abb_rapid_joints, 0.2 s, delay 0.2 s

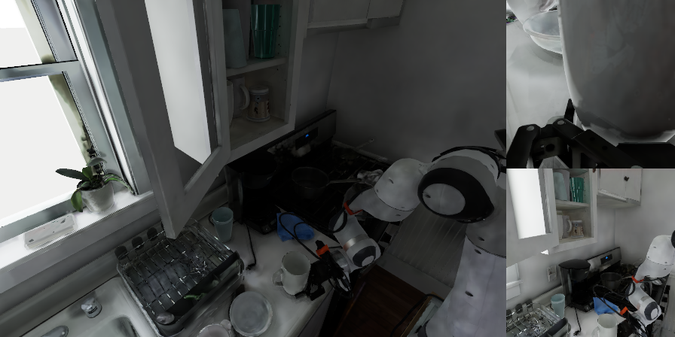R joints 5 15 -3 -155 110 111 10, 407 222 19, 35 90 -28, 93 -36 0, 87. Camera 100 621 855, 66 -50 -56, -60 -80 0
MoveAbsJ [5.4,14.7,-2.9,-155.2,110.2,110.6,9.8], vmax, fine, tool0;
g_MoveTo 87.0;

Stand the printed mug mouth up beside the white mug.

MoveAbsJ [5.7,14.5,-2.9,-155.4,110.3,111.4,9.9], vmax, fine, tool0;
g_MoveTo 87.6;
